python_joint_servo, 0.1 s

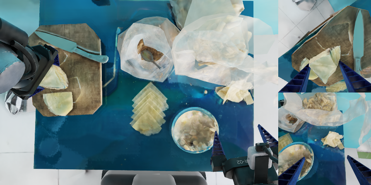R joints 47 -22 14 -143 -7 31 -87, 246 -215 93, 80 14 -58, 16 -99 -1, 103. L joints -43 54 -33 -94 66 93 -4, 380 253 90, 1 -3 -100, 84 -54 2, 68. Camera 305 -2 870, 4 4 -100, 1 -100 -4
right.servo_j([0.817, -0.382, 0.242, -2.495, -0.131, 0.542, -1.519])
right.gripper.move(0.103)
left.servo_j([-0.755, 0.950, -0.578, -1.639, 1.152, 1.617, -0.073])
left.gripper.move(0.068)

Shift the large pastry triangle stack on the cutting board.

left.servo_j([-0.759, 0.940, -0.592, -1.631, 1.139, 1.609, -0.070])
left.gripper.move(0.061)
